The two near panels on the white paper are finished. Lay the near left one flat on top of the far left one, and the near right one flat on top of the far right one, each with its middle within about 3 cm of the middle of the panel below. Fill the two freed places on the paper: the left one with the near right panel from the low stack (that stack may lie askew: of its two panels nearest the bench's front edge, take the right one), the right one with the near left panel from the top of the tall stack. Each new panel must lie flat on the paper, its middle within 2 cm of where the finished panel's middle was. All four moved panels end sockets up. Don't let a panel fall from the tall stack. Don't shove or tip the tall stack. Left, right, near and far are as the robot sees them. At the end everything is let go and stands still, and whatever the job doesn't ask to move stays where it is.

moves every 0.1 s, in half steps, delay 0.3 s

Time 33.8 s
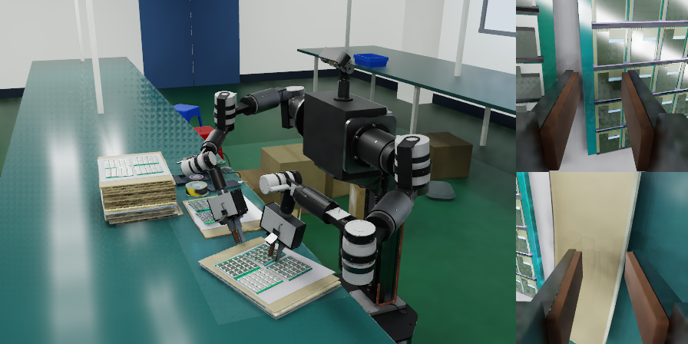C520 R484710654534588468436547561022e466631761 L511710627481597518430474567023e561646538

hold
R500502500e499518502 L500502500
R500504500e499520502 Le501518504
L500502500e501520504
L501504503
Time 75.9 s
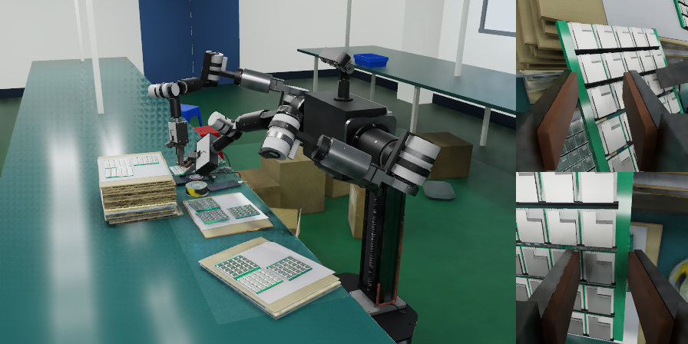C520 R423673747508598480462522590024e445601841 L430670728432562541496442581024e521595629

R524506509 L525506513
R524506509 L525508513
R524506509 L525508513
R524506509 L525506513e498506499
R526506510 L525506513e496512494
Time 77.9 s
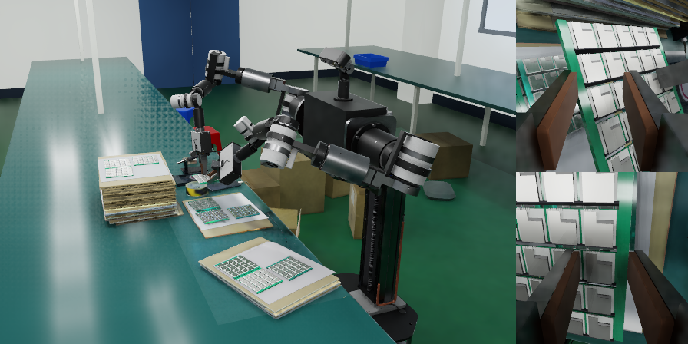C520 R444686757508597479463522590025e448602855 L451683738434562542496442581025e519603631

R518520504497502501500 L518520509e490542492
R516516504 L516518510
R515516505 L516516510
R517520506 L517518511
R519520505 L517520511e493538495
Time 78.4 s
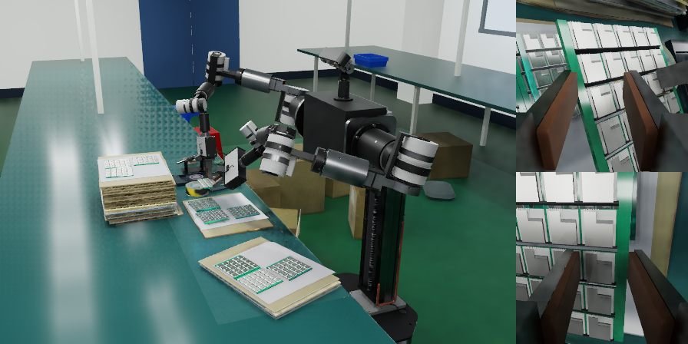C520 R449692759507597478463523590025e449604858 L456689740434562542496442581025e518610632

R519520505 L518520509e492544493
R519520507 L519522511501502496500
R517520506 L517520511
R518520504 L518520509
R516516504 L514516507e496540499
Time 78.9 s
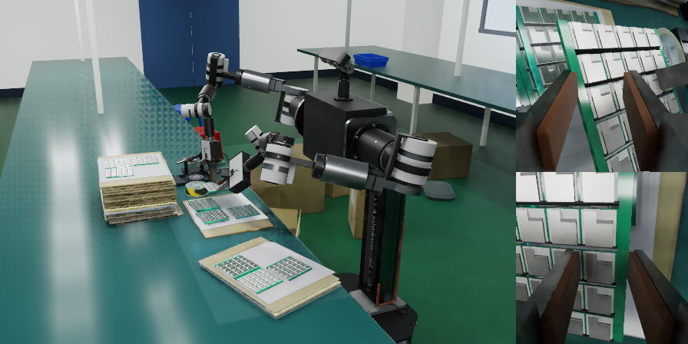C520 R454697761507597478463523590025e449606860 L460694742435563542496442581025e517617632

R515516505 L514516509e495546496
R517518506 L517520511
R518520504 L519520511
R518520504 L517520511
R519520507 L517520511e500544500
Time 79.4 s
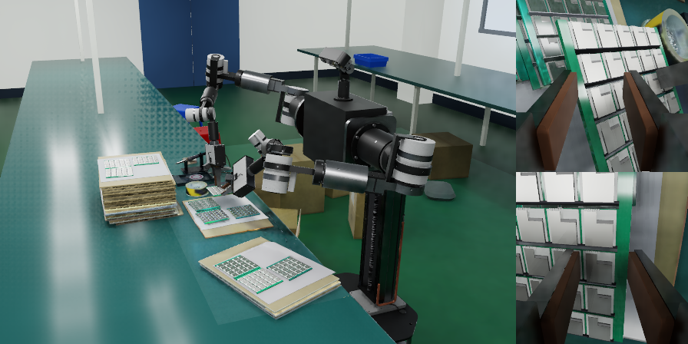C520 R457702763507597478463523590025e449607861 L464699744435563542496442581025e516624633

R519520507e500494500 L518520509e499550496
R518518504e501492498 L520520509
R514514503 L516516510
R513514505 L512516509
R513514505 L512514507e501540496
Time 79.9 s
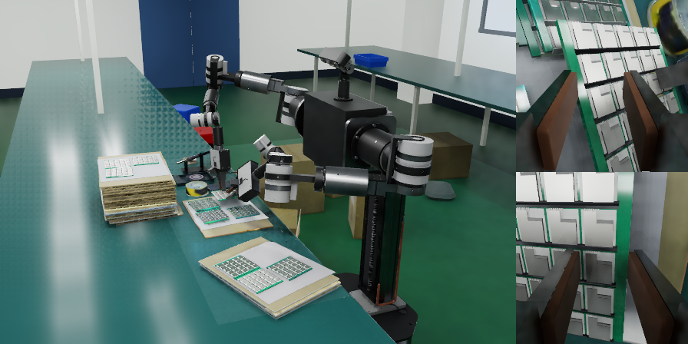C520 R462707765508597478463523590025e449608861 L468704746435563542496442581025e516632634

R512514502 L512512507e502544494
R512512502 L512512509
R508506501 L507508505
R503506499 L503508503
R501510496e499492491 L499510502e503532492
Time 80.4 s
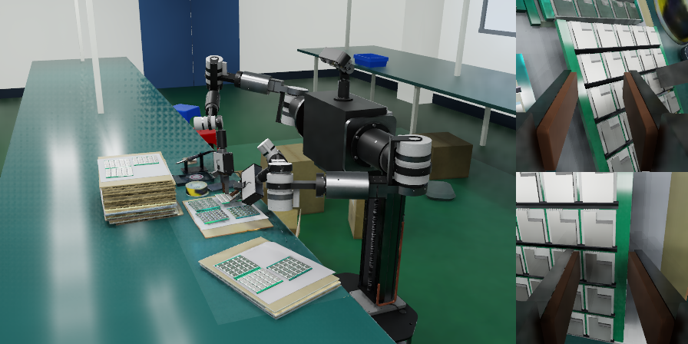C520 R465711767507597478463523590025e448608861 L472709747435563542496442581025e517640634

R501508496e499488491 L499506502e503536491
R501504498 L501504503
R501502498 L501504503
R497502501 L501502496
R497500503 L505500493e501522485
